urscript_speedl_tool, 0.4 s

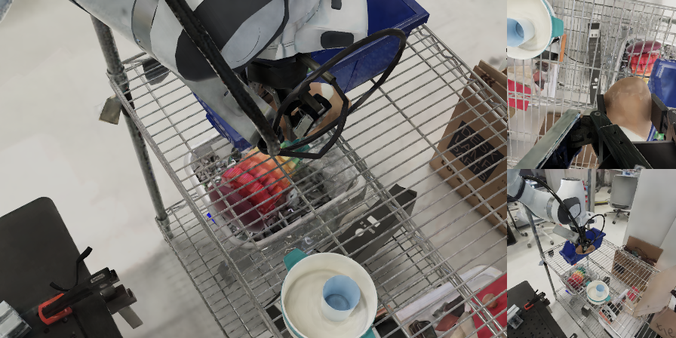R 32 606 417, 8 100 4, -68 2 73, 47. Camera 825, 0 87 50, 100 0 0

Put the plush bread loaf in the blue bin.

speedl(in_tool([-0.091, 0.240, 0.022, -0.02, 0.08, 0.31]), a=5)
rq_move(235)
